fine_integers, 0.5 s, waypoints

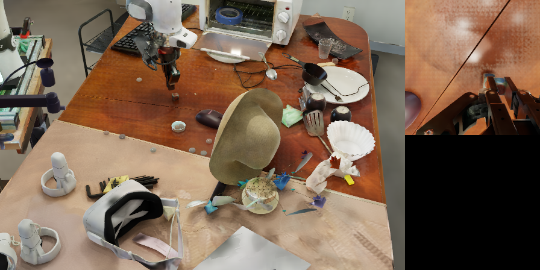R 538 -19 58, -1 -1 -100, -33 94 0, 16. Camera 560 -1400 1009, 5 76 -65, 100 -6 0
53812,-1864,5832,5220,-30894,94,1592

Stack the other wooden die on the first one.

55011,-1939,3877,5117,-31142,117,594
